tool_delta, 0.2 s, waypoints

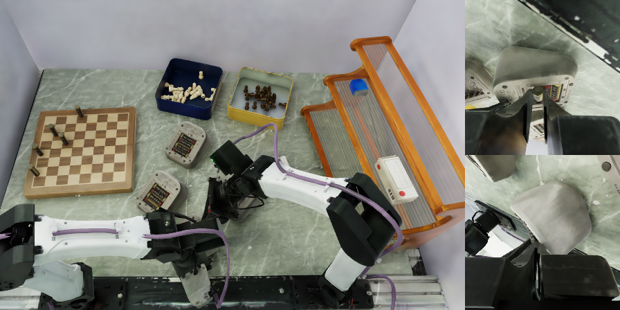R -30 886 328, -57 81 -12, 82 57 -10, 0. L -61 900 272, 21 97 10, -84 24 -48, 13. Camera 968, 4 86 51, 100 -5 0

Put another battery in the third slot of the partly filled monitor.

R501530504494501501500 L498500501503503500487
